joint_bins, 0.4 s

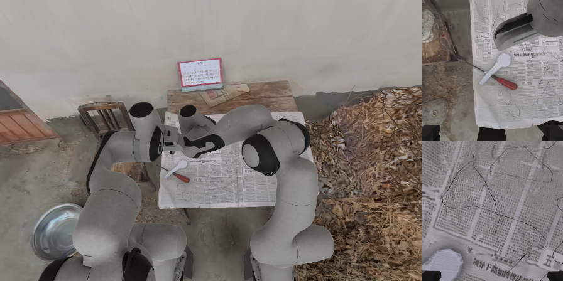R joints 5 35 32 -114 -27 141 76, 486 130 96, -2 1 -100, 38 -92 -2, 77. L joints 0 -39 0 -158 0 121 45, 337 230 314, 3 -1 -100, 0 -100 1, 78. Camera -139 -2 1208, 51 3 -86, 2 -100 -2

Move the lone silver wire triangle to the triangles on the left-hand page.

128 128 128 128 128 128 128 255 128 128 128 128 128 128 128 255
